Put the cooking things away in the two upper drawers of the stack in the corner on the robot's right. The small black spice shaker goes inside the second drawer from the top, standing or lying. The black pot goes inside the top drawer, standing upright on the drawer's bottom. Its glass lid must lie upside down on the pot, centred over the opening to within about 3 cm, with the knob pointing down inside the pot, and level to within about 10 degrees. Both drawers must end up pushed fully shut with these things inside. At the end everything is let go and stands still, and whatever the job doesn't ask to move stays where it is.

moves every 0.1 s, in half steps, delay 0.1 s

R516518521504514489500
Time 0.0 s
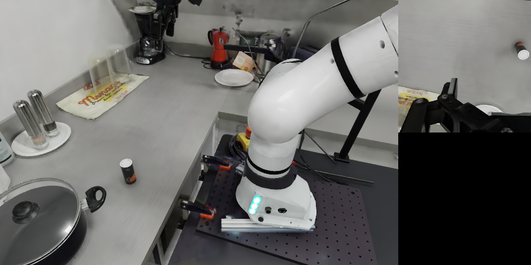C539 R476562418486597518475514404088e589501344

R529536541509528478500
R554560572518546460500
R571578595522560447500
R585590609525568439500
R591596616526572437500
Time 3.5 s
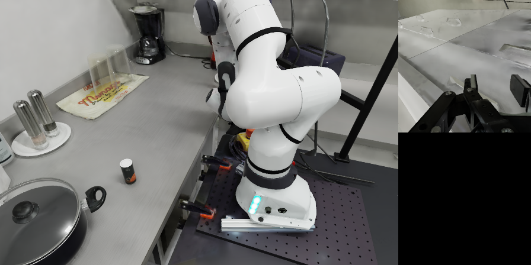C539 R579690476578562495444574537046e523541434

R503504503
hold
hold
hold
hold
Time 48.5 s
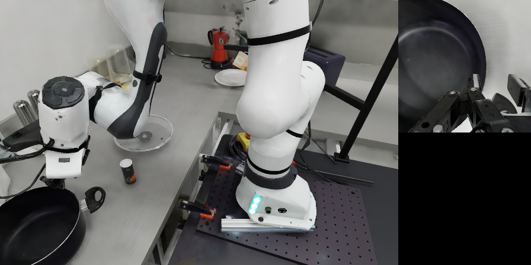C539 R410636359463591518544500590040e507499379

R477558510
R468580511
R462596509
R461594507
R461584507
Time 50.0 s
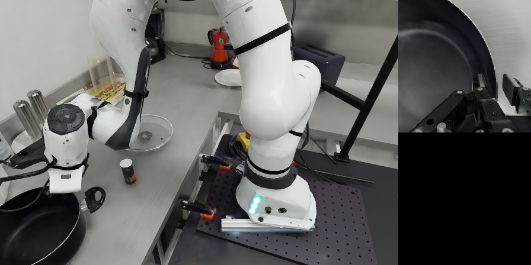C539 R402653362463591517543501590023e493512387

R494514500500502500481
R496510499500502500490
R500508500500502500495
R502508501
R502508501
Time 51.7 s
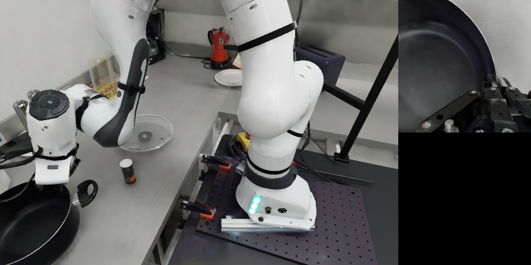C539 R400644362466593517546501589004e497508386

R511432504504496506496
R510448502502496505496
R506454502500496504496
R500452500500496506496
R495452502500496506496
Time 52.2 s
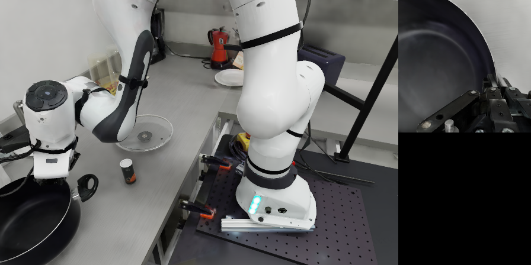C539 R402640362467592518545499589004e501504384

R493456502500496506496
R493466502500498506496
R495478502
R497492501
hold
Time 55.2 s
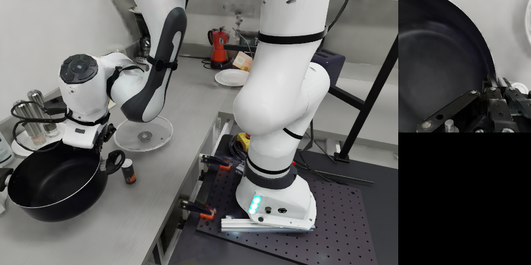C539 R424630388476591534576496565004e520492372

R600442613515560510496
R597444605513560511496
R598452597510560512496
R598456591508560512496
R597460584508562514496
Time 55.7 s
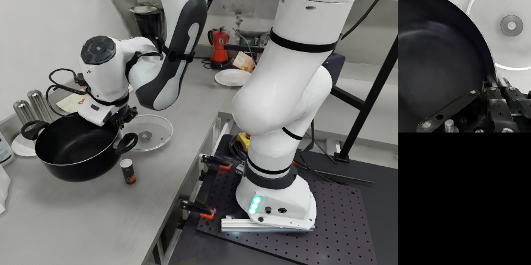C539 R438623406483589543594501533004e531488363

R596464579505562515496
R594466574502564516496
R593468572500564517496
R588472568499566519496
R585474562497566518496
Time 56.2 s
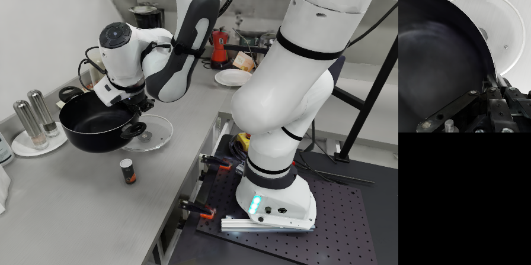C539 R450619418491589545599513496004e537487358

R583480557497566520496e540500474
R580484554494564521496e538500478
R576488548492564521496
R570490542490564522496
R564492535490564522496
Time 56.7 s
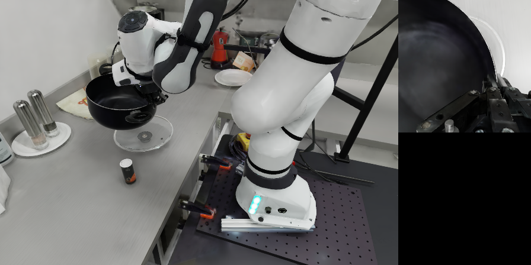C539 R462617429496591542587524456004e541487357

R560494534489564524496
R557498535490562522496
R559502535490562522496
R557504535490562522496
R556508534488562521496
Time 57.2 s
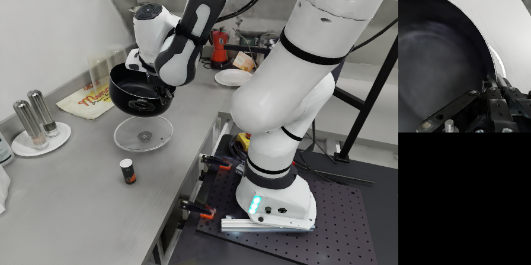C539 R469618435497594534558530424004e543487358

R552512533488562521496
R550516532486560520496
R548522531486560520496
R546524530485560518496
R546528530485560518496
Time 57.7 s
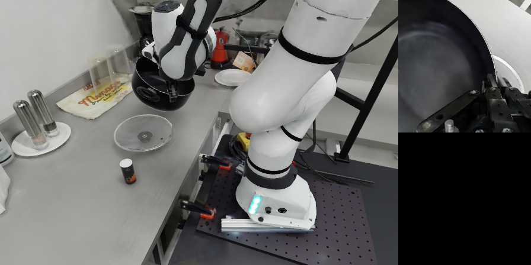C539 R476620442494596528518528406004e543487361

R545530532485560518496
R542530535485560516496
R544532536485560516496
R541534537486560514496
R541534539486560514496
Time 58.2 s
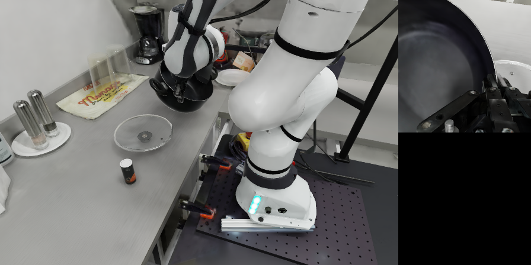C539 R483624449491597522476519405004e541487367

R542536542486558514496
R542538542486558514496
R542540542487556512496
R541542539488556510496
R537540533488550508496
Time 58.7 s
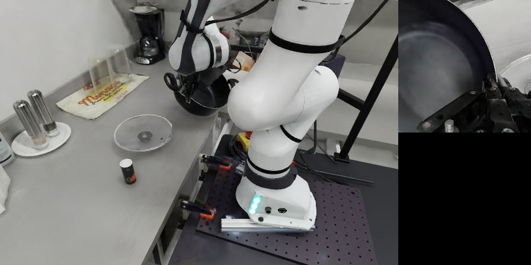C539 R490630457488597520438508422004e539488375

R534538530491544507496
R529534524492534505496
R525530518492528503496
R519522507493516502496
R511514500494508500496
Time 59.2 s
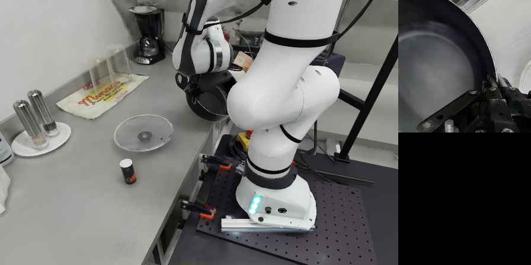C539 R496635464487597520419501442004e536490382

R507510494
R506506489
R506506489496496499496
R507506488496496499496
R507506488497494497496
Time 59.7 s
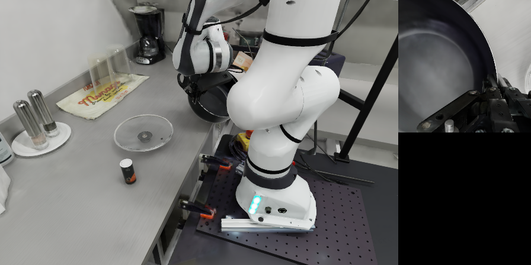C539 R496636465487597520416500445004e536491384

R505506487497494497496
R505504487497494497496
R504502489497494497496
R503500493
R502498494
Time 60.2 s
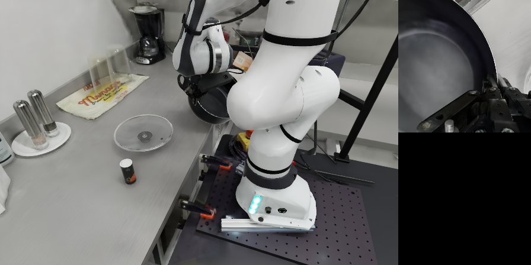C539 R496637464488598518417500444004e536491384

R503496499
R503496499
R502496501
R500496500
R500496500
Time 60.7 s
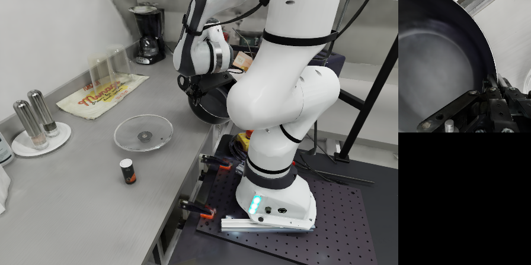C539 R497637464488598518418500443004e536491384

R500496500
R500496500
hold
hold
hold
hold
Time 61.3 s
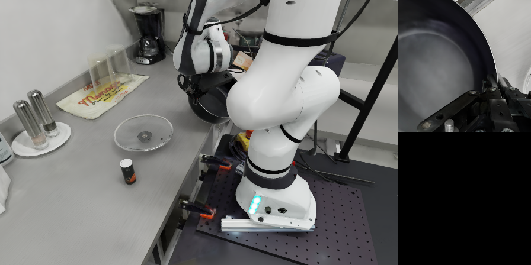C539 R497636464488598518418500443004e536491384

hold
R507508505499510502496
R513516511499518504496
R525526524500532506496
R532538534499542508496
R537546544501548509496
R539552549502550507496
R537552555503550508496
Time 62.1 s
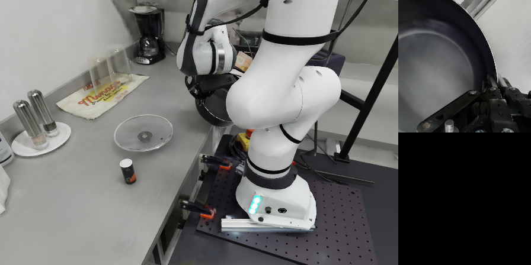C539 R502639466488598518409497460004e536492386

R536550557506550507496
R536546558506548507496
R536544557507546505496
R538542553509544505496
R537540550509544504496
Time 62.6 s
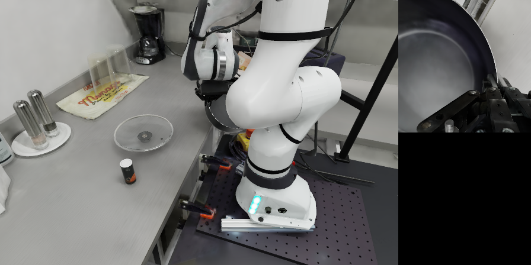C539 R509644473490597523401493487004e534495394

R537540544510542502496
R534540541508540501496
R534540539510538502496
R533542538511538500496
R539542538513540499496
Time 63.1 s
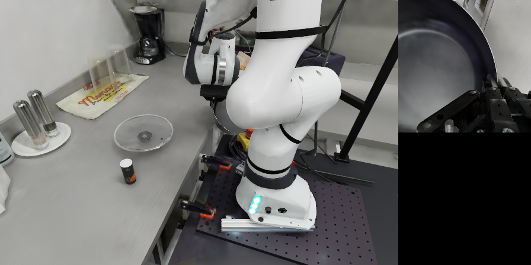C539 R515648478493596529401490510004e532498400

R545544539513542499496
R549556523510540495496
R551570507505538493496
R544588474495528490496
R534600449487518489496
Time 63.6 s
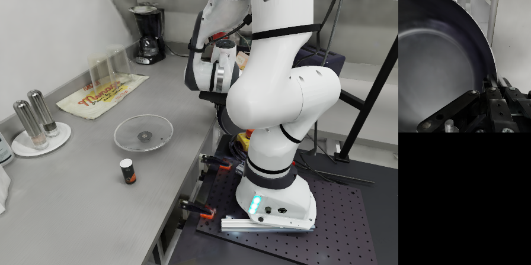C539 R522654481499595532406488532004e528503406

R527604429479508488496
R527604418473500487496
R527594423468492490496
R529584434467488492496
R537572459468484494496
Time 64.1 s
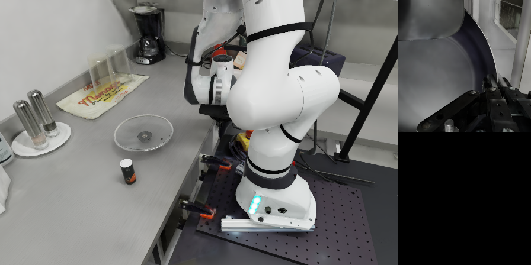C539 R524670467503599517407497536004e524509413

R543564476470482495496
R554562488469482497496
R563564492469484497496
R568568490468484499496
R570572484467484498496
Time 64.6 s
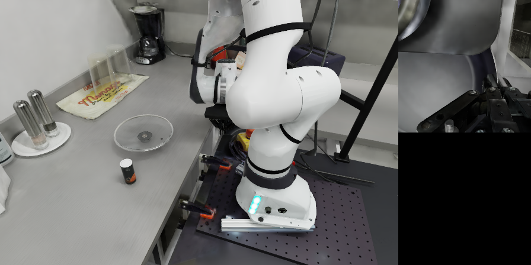C539 R528678462502600499404503527004e526513417

R573574476466484500496
R577576472464484499496
R581576467463484501496
R584574464463486501496
R588574461465486502496
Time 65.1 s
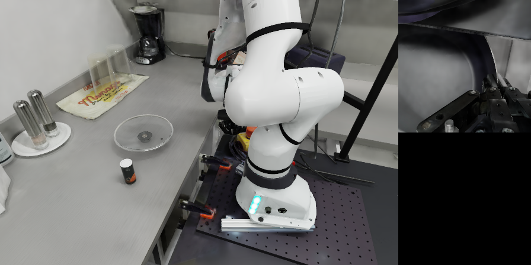C539 R539686460501598479402505517004e532519425

R590574459465486502496
R586568460470488501496
R581564462472490500496
R559550469479494498496
R538538474486496497496
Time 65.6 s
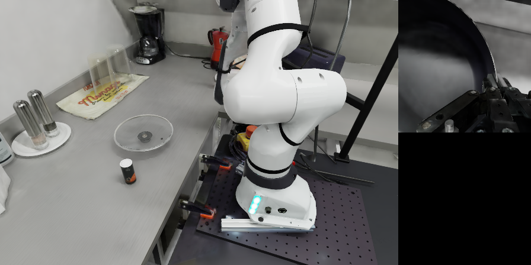C539 R552694456500593464401504510004e538528431

R521528478489496496496
R513520477491498496496
R513518477491498496496
R514518475491498495496
R513518477493498495496
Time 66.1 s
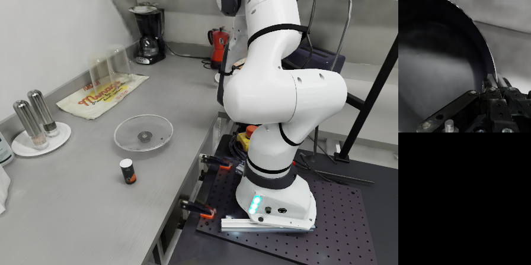C539 R554696455500592462400503508004e539530433

R512514485495498496496
R507508492
R504502500
R501496503
R499494502
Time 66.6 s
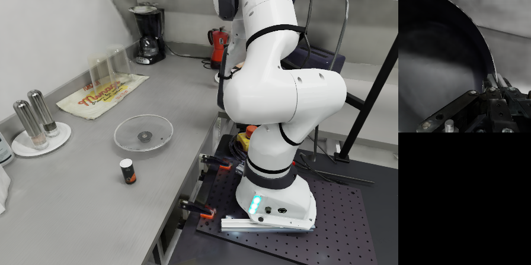C539 R556699452502591459400506507004e538533434

R498494499
R498496499
R499496497
R499496497
R499496497
R499496497
R499496497
R499502502
R500508504
R500512504
R500518504
R500520504
R500524504
R500524504
R500524504
R500522506
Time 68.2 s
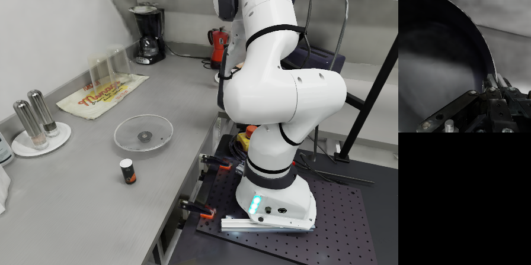C539 R556699452502591459400506507004e538533434

R500520506
R499520508502502501531
R499518508502502501531
R498518506502502501530
R499518502500502500521
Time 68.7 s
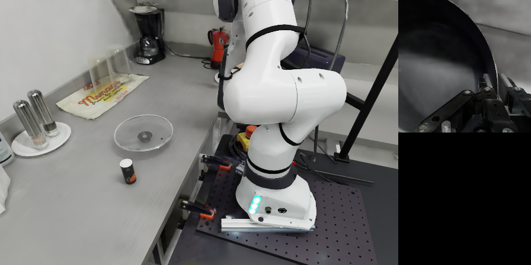C539 R556700453502591459400506507018e538534435

R498518499500502500512
R496516499
R494512498
R496508500
R497502503
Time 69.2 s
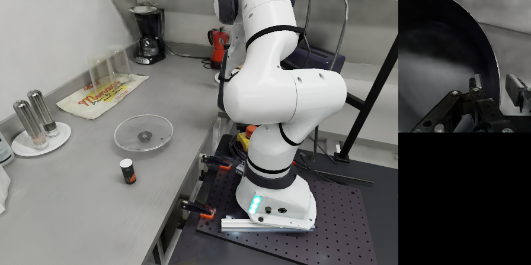C539 R556702453502591459400506507035e538536435

hold
hold
hold
hold
hold
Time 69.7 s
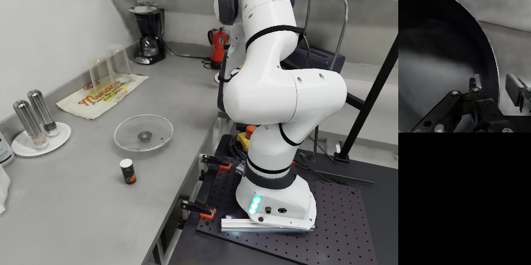C539 R556702454502591459400506508035e538536436

R499498497
R499498497
R499498497
R499498497
R499498497
R499498497
R500498496
R499498497
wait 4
R504470512503500499500
R508442524
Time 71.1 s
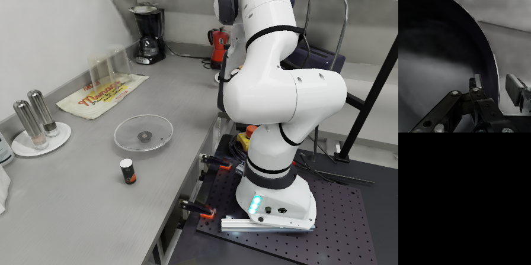C539 R556702453502591460400506508035e538535435

R504412534504498495500
R501388537502498494500
R483376528497494492505
R464370521493490491505
R435372507488482487500
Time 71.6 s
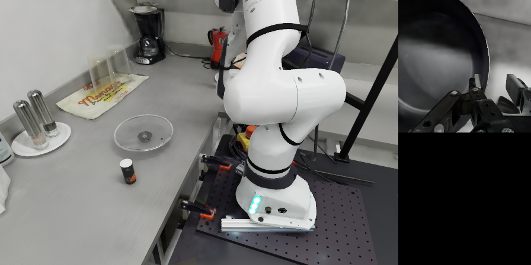C539 R554688461503593463400506508038e536526430

R413376497485478484500
R388386485484470481500
R376396476483464477500
R368406469485458473500
R365414466487456467500
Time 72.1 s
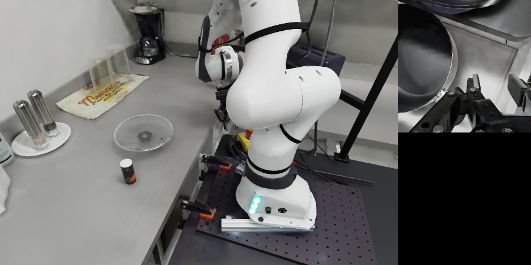C539 R533668461515590458401513491040e526514418

R359418466493452463500
R355420466496448460500
R351420465505446459500
R348420466512444457500
R349426464520444458500
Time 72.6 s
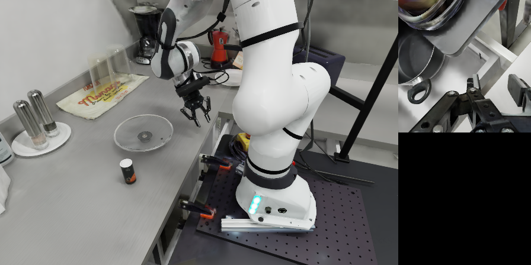C539 R503654452544583466413529460040e512509405

R350430462526446459500
R351444458531446463500
R352454456537448465500
R349468451541448471500e412536422
R345480447546448475500e407546418
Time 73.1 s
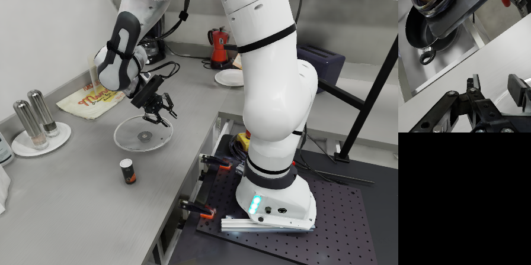C539 R472643439565576499439552440040e499509390

R339490441553446479500
R331494438558446483500
R332506436561448491500
R332518436563448496500
R362546458563454496500
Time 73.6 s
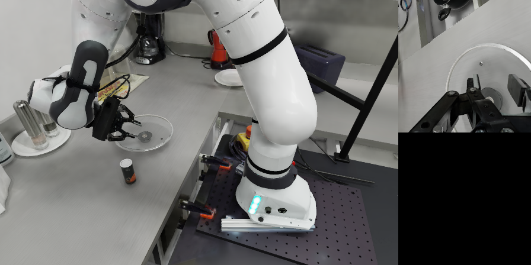C539 R442642422562566543464573441040e486516374

R389572477563458496500
R431588508556468493500
R458590531550474493500
R474560539536486495500
R478528536525492497500
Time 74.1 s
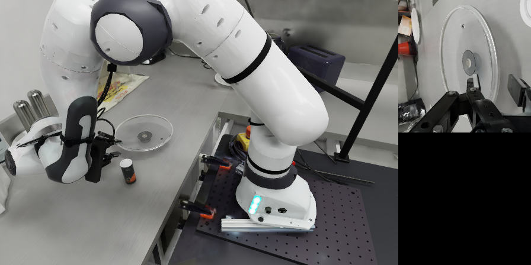C539 R428656415548548573477588458040e474530361

R474500529518496498500
R473484522513496499500
R477482517513496499500
R482484514511496498500
R487490512510498497500
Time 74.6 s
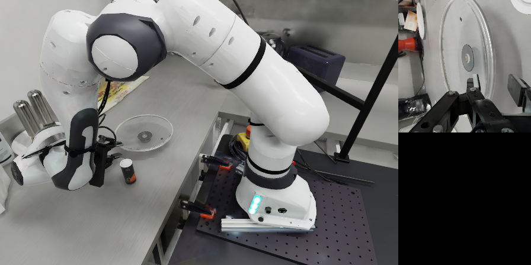C539 R427658418547544577478590462040e471536360

R491498507507498498500
R496502505
R499504502
hold
hold
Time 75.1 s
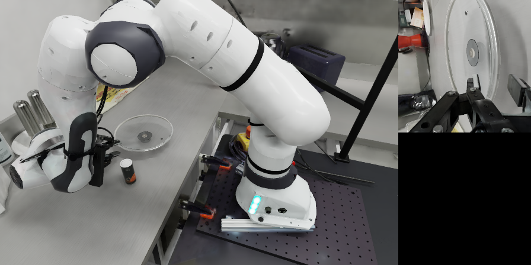C539 R425657419547540579480592465040e470538359

hold
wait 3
R491496501498508499500
R482494502498516499500
R484502513498520499500
R493516523496522499500
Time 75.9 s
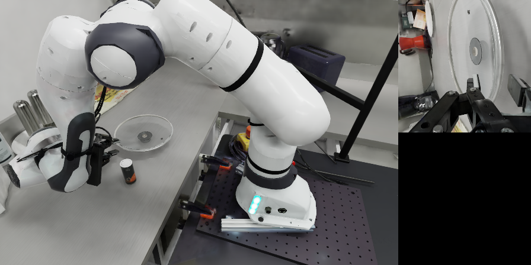C539 R424655420548539578478592468040e470539359

R512532537494516498500
R527542547493510495500
R531542542493506495500
R528538534491502496500
R519532524492500499500
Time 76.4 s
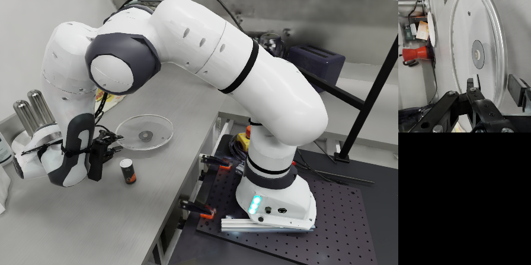C539 R427658427555538575476593471040e469543363

R514526518491498501500
R510522512491498501500
R509520510492498499500
R506516507492498499500
R505516504492498499500
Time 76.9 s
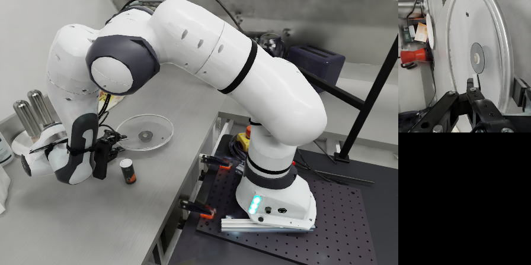C539 R429660430556538574476592471040e468544364

R503516503492498499460
R503516503492496499460
R503516503492496499463
R503512503494498500472
R503506503496498500481
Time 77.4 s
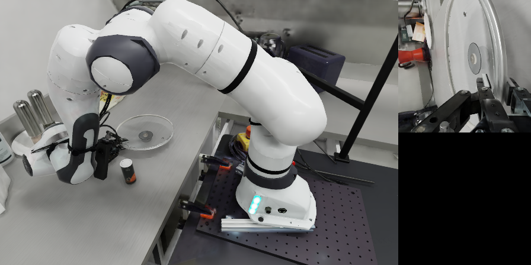C539 R429662430555539574476592469017e468544365

R501502503496498500486
R500502500497498501486
R500502500497500501486
hold
hold
